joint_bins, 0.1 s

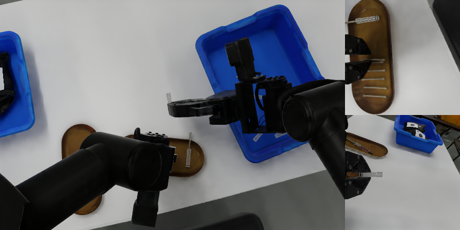R joints -16 -16 17 -73 -42 54 22, 439 -58 108, 30 70 -65, 22 -71 -67, 8. L joints -57 8 -109 -58 -67 -28 -38, 367 0 23, 17 -7 -98, 41 91 1, 12. Camera 255 -4 1021, 18 -5 -98, -25 -97 0

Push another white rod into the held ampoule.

128 128 128 128 128 128 128 0 128 128 128 129 128 128 128 27
